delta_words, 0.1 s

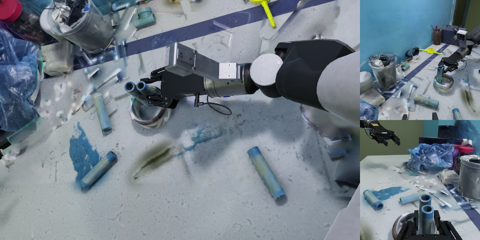R -284 606 261, -99 14 8, 8 0 100, 27. L -572 515 161, 70 38 60, 65 0 -76, 45. Camera 685, -32 91 28, 94 33 0

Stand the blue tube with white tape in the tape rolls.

R right 18 up 6 near 2 close 1 L right 5 down 3 away 2 tipnear 2 cw 4 tipleft 2 close 2
